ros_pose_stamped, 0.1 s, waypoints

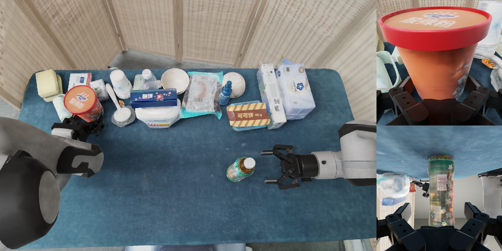R 387 -274 99, -1 98 -20, -100 0 1, 85. L 606 377 26, 91 -7 -41, -8 -100 -1, 85. Camera 255 -1 841, 35 -2 -94, 0 -100 2
right_pose: {position: {x: 0.3870, y: -0.2742, z: 0.0989}, orientation: {x: -0.547, y: 0.548, z: 0.451, w: 0.445}}
right_gripper: {position: 0.0846}
left_pose: {position: {x: 0.6058, y: 0.3770, z: 0.0265}, orientation: {x: 0.839, y: -0.039, z: 0.542, w: 0.016}}
left_gripper: {position: 0.0847}

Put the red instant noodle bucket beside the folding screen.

right_pose: {position: {x: 0.3860, y: -0.2745, z: 0.0965}, orientation: {x: -0.551, y: 0.548, z: 0.446, w: 0.444}}
right_gripper: {position: 0.0850}
left_pose: {position: {x: 0.6105, y: 0.3754, z: 0.0199}, orientation: {x: 0.843, y: -0.025, z: 0.536, w: 0.016}}
